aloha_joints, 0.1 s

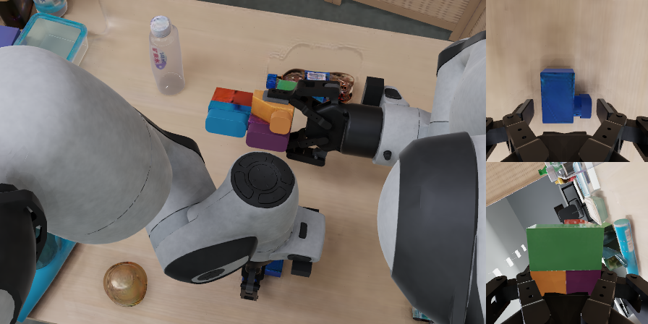R joints 21 26 -23 -131 95 82 -86, 480 -4 206, 1 100 -2, -41 -1 -91, 59. L joints -13 14 -22 -153 21 165 -9, 311 -14 32, 0 0 -100, -100 1 0, 77. Camera 76 -33 897, 42 7 -90, 17 -99 0
[-0.233, 0.248, -0.390, -2.671, 0.358, 2.884, -0.164, 0.90, 0.370, 0.456, -0.397, -2.291, 1.657, 1.438, -1.496, 0.69]

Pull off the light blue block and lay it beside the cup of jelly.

[-0.107, -0.024, -0.570, -2.707, -0.016, 2.673, 0.140, 0.90, 0.365, 0.455, -0.395, -2.288, 1.652, 1.431, -1.135, 0.23]
